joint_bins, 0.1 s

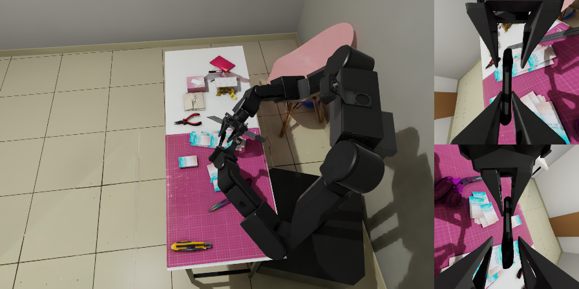R joints -21 24 29 -107 -4 52 36, 405 -40 143, 47 66 -59, 82 -7 57, 43. L joints 26 -25 -32 100 -2 -56 -21, 418 23 138, 36 -75 -55, -81 3 -58, 17. Camera 294 668 1223, 11 -52 -85, -98 -20 0

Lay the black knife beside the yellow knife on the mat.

128 127 128 129 126 128 130 114 128 128 128 128 128 128 128 0
